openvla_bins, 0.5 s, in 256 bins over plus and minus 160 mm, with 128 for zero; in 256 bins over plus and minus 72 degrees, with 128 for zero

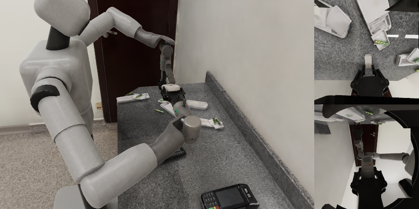R 56 -66 914, -21 -58 79, -98 11 -18, 49. L 47 -79 1278, 0 83 56, -97 14 -19, 24. Camera 666, 1 -83 -56

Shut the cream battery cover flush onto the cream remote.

128 128 128 128 128 128 104 128 91 61 118 129 127 69
